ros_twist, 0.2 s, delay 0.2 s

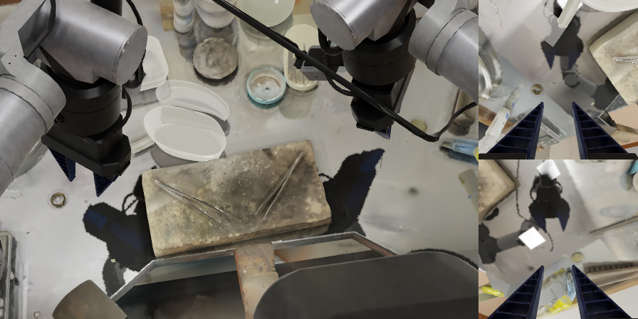R 489 -211 66, -3 -17 -99, 85 -52 6, 42. L 461 209 65, -10 13 -99, -62 -79 -4, 42. Camera 9 74 982, 44 -7 -89, -15 -99 0

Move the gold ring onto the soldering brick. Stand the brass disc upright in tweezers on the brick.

right_twist: {linear: {x: 0.018, y: -0.057, z: -0.026}, angular: {x: -0.03, y: 0.08, z: 0.74}}
right_gripper: {position: 0.042}
left_twist: {linear: {x: 0.011, y: 0.048, z: -0.027}, angular: {x: -0.01, y: 0.09, z: -0.62}}
left_gripper: {position: 0.042}
